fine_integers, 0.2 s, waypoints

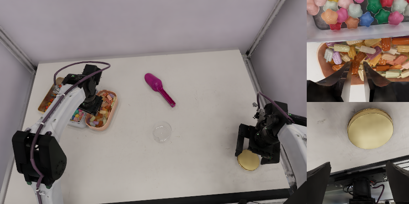R 198 -379 76, -2 0 -100, -40 -92 0, 89. L 441 220 64, 14 31 -94, 91 -41 0, 19. Camera 71 -19 826, 46 -2 -89, -8 -100 -2
19772,-37855,7616,30737,-6420,-259,8907,44065,22036,6411,-24545,-15854,-4249,1913

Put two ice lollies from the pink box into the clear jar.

19778,-37857,7620,30737,-6420,-257,8959,43883,22115,9502,-24530,-15818,-4215,0
